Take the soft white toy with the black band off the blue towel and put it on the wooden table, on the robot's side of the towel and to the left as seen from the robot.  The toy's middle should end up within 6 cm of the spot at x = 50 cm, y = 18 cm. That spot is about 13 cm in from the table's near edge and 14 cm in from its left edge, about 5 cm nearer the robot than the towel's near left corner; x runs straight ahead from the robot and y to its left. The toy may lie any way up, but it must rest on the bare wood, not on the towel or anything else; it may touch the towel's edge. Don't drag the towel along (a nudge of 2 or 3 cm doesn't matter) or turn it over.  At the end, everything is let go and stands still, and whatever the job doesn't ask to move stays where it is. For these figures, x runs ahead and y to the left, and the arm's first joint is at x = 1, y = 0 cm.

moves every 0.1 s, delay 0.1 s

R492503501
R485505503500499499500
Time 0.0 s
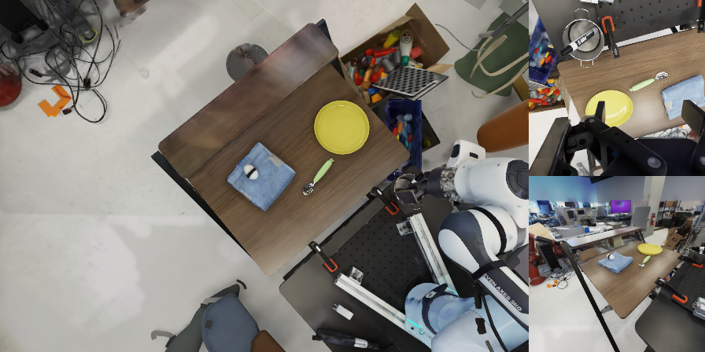C583 R595770279477597508414484451087e649671167

R470510506500498498500
R456513510500498498500
R442518513499498497500
R433521517499498497500
R425525520498497496500
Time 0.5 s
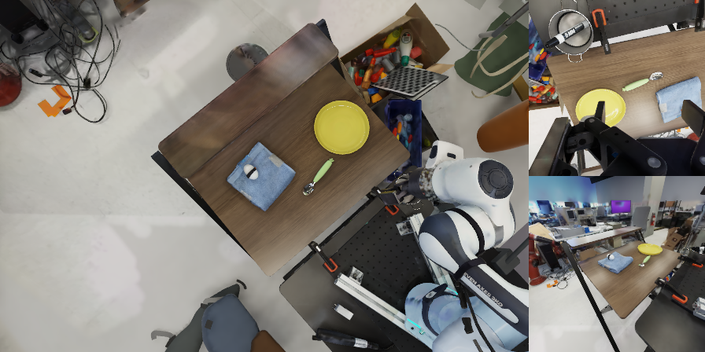C583 R584774280479598507416486448087e645668174

R421527523498497495500
R419530524498497495500
R417531525498497495500
R417533525498497495500
R417534525498497496500
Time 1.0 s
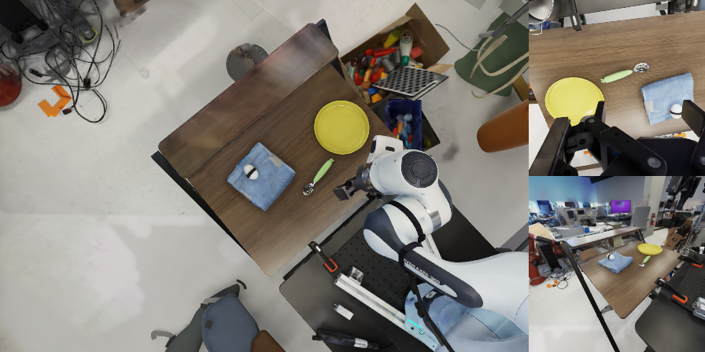C583 R557783284485599505419491443087e628663195

R417535525498497496500
R417536525498498496500
R417537524498498496500
R417538524499497496500
R418540524499497496500
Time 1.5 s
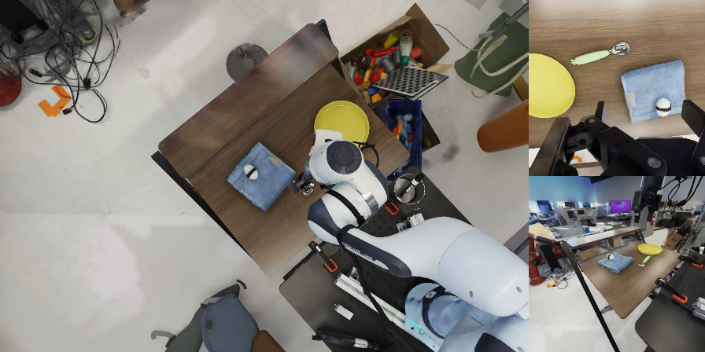C583 R530795289491600502422494438087e605668214

R420542524499497495500
R424545523499496494500
R427547522499496493500
R434548521499496493500
R441548520499497493500
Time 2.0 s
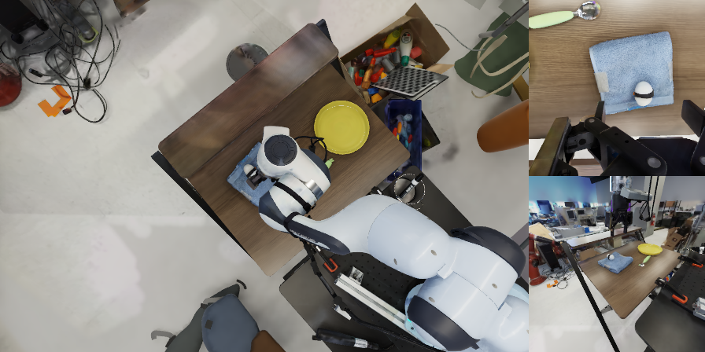C583 R503810294495600500425496434087e584683228

R455543518500498495500
R465538515500500496500
R479524512
R488511509
R493501506
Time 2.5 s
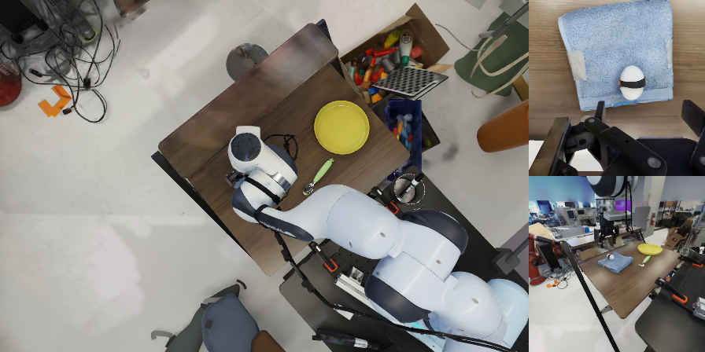C583 R489826297498600499427498432087e571698235

R496495504
R498494503
R499496502
hold
hold
